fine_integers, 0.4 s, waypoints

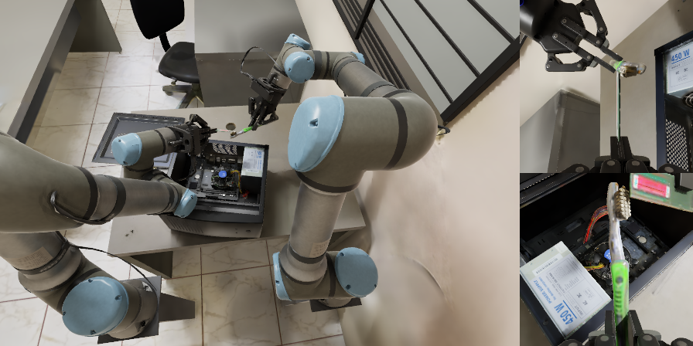R 540 -111 267, -32 47 -82, 78 62 5, 14. L 504 36 298, 54 -69 -48, -65 2 -76, 3. Camera -59 -13 980, 48 -12 -87, -13 -99 6
54006,-11150,26726,-11110,-23391,-4145,1374,50410,3554,29827,-14829,21951,-15647,255

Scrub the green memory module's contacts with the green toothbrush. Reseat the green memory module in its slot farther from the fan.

54942,-10634,26721,-10964,-23181,-4444,0,50421,3566,29833,-14822,21955,-15644,26
